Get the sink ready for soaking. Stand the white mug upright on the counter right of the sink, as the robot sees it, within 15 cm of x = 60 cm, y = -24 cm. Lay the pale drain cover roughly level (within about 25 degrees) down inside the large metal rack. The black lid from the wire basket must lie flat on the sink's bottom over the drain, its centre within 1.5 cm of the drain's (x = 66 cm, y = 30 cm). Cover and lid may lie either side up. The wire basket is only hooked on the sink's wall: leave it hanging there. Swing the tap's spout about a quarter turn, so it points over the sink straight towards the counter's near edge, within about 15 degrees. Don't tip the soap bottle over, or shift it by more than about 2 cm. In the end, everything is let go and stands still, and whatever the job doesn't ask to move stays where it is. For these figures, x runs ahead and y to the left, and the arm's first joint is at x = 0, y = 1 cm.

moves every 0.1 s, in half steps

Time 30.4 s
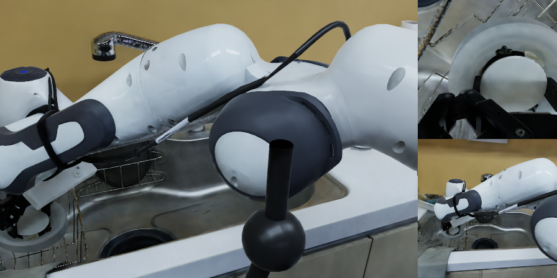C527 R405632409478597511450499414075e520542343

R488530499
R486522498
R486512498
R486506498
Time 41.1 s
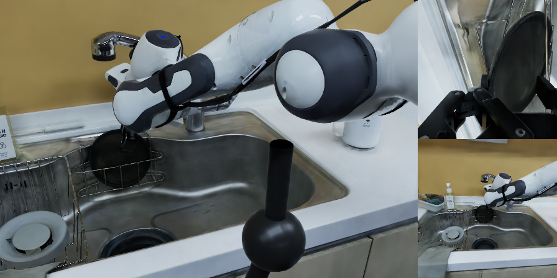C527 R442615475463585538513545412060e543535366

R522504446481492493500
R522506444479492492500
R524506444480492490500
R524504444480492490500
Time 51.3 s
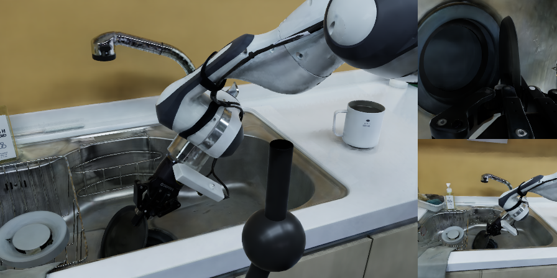C527 R457641424441574467434433465010e558524371

R500504494
R500504494
R500504494
R500502494
R500502494
R500502494
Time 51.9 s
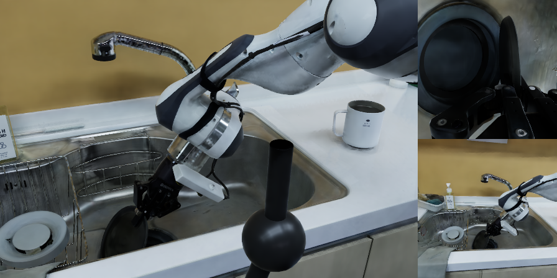C527 R457642424441574468434433465010e558524371

R500502494
R499502496
R499502496
R499502496
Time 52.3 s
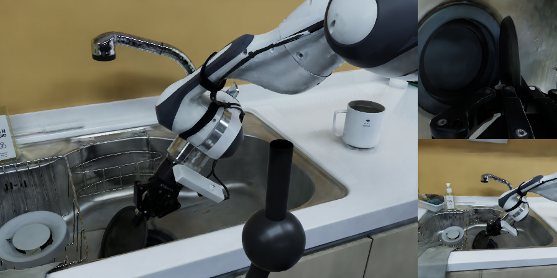C527 R457642424441574468434433465010e558523371

R499502496
R501502496
R501502496
R501506496501500496540
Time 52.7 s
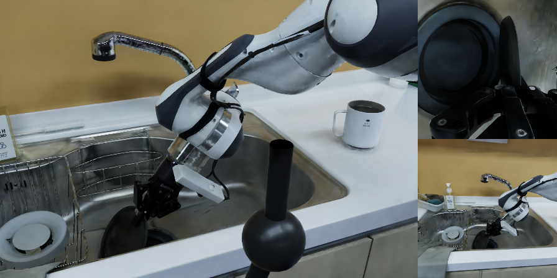C527 R457642424441574468434433465010e558523371

R501510496504500493540
R502512499505500489540
R505510505508500488533
R508506517509502484524
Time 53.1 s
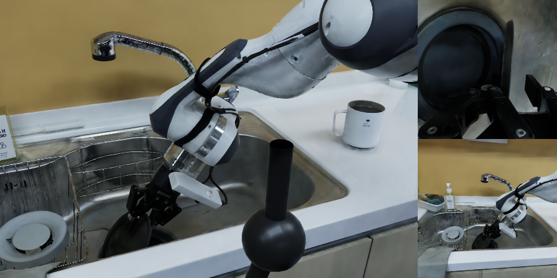C527 R456645421443576469433436463041e555523370

R512504522510502480516
R520510524514502473507
R525514528516502467500
R527516530518502466500
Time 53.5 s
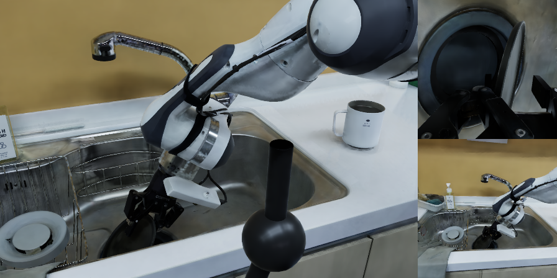C527 R458649421452584473426446460052e551523368

R527516530519504464500
R526514532519504464500
R528514533519504464500
R529516535518504466500
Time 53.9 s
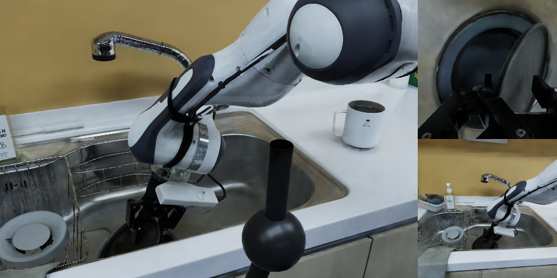C527 R461654423467593481419462456052e544522363

R529518537518504468500
R528520539515504475500
R525522538512502480500
R517518536508502488500
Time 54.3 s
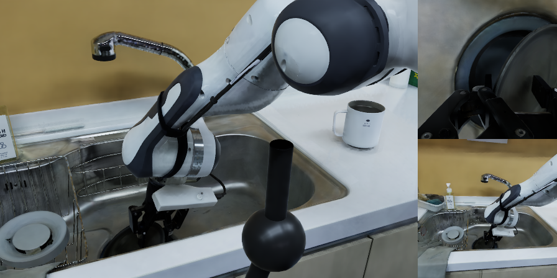C527 R465656424477596487415474454052e540523360

R515520533505504491500
R511520534504504493500
R509520534506504493500
R503514532505502495500
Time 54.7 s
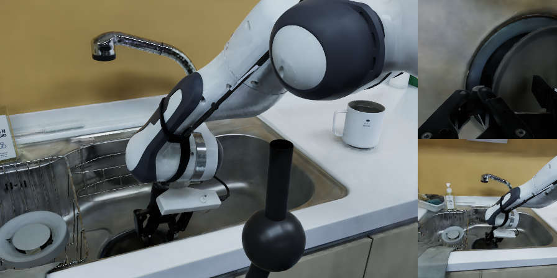C527 R468660425480597488414477454052e539524360

R503508532505502495500
R505504533504502493500
R509502534504502493500
R507500533504502493500
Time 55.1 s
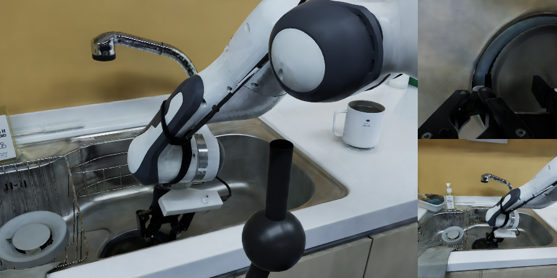C527 R469660426481598489414478453052e539524360

R504502528504502495500
R501502525504502495500
R499502525
R500502523
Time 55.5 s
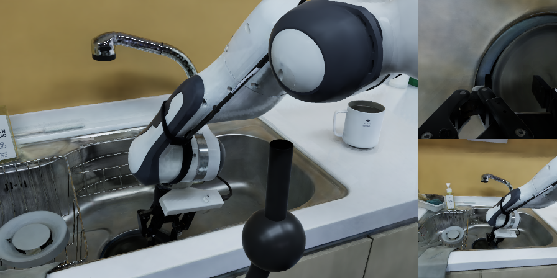C527 R470660427482598489414479453052e539524360

R500502523
R498502520
R498502514
R498502506
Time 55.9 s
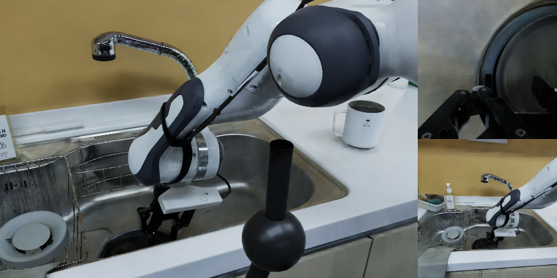C527 R470661430483598492413481454052e539526360

hold
hold
R501498496
R501496496
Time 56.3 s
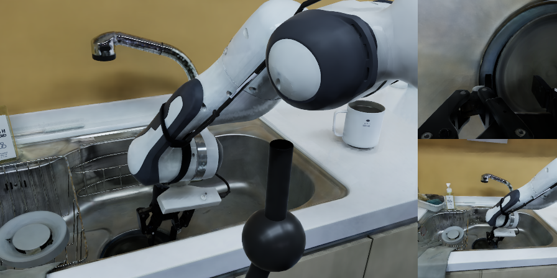C527 R469661430483598491413481454052e539527361

R502498499
hold
hold
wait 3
R479494478498498501460
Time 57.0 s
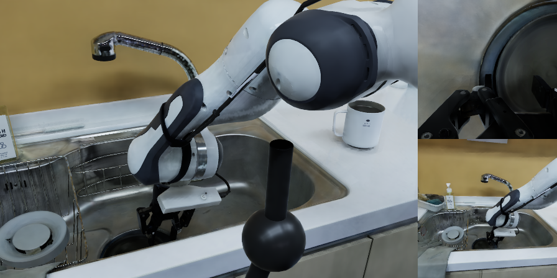C527 R470661430484598491413481454052e539527361

R458492457497496503460
R453492453498496506460
R440488441498494508460
R436486438498494508469
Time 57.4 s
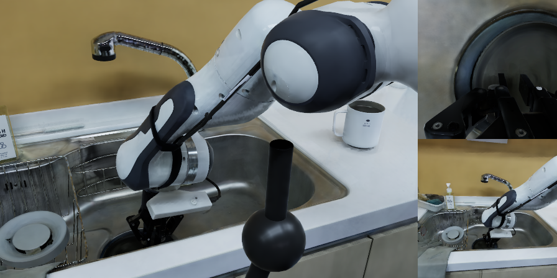C527 R464661424483598489415480451022e537527359

R448486448498496508478
R444484447500496508488
R439482443499496510500
R449484452500498508500
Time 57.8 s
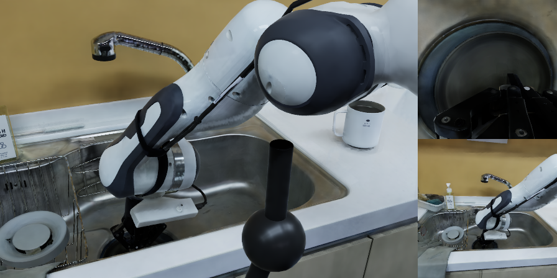C527 R455660415482597487418477448000e534526356

R452496457502498509500
R458510463502498509500
R472522475502500509500
R481534486502502507500
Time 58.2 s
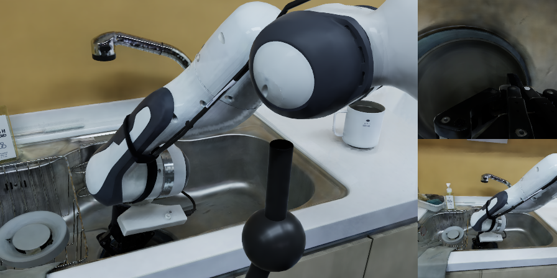C527 R450661409481597486419476446000e532527354

R488534497502504507500
R491528502502504507500
R491518510502504507500
R500500500500500500500
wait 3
R509456513506500502500
R515412527512502503500
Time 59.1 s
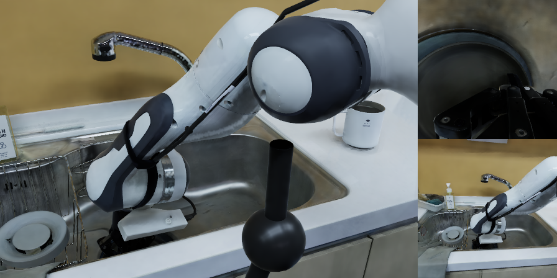C527 R450661410481597487419476446000e533526354

R523370538517502505500
R532342540521502506500
R540334534523504507500
R546336528524504505500
